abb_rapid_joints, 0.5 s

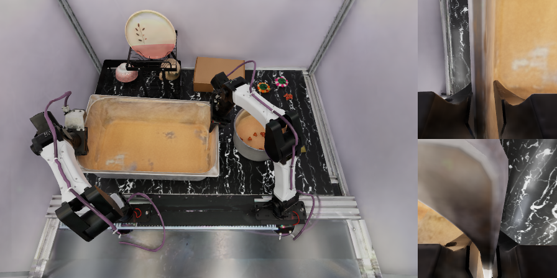R joints 30 116 100 -64 -17 32, 314 -45 118, 2 36 -93, 0 -93 -36, 12. L joints 37 64 59 -56 13 35, 206 444 167, 52 12 -85, 2 -99 -13, 19. Camera -176 -18 937, 48 -1 -88, -2 -100 0
T_ROB_R: MoveAbsJ [29.7,115.7,100.4,-63.7,-17.4,31.9], vmax, fine, tool0;
T_ROB_R: g_MoveTo 12.0;
T_ROB_L: MoveAbsJ [37.3,63.7,59.3,-56.0,13.0,35.4], vmax, fine, tool0;
T_ROB_L: g_MoveTo 19.1;

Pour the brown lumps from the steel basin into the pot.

T_ROB_R: MoveAbsJ [29.2,114.8,93.8,-62.9,-19.1,32.4], vmax, fine, tool0;
T_ROB_R: g_MoveTo 0.0;
T_ROB_L: MoveAbsJ [38.1,66.2,48.7,-48.4,15.4,37.3], vmax, fine, tool0;
T_ROB_L: g_MoveTo 0.0;
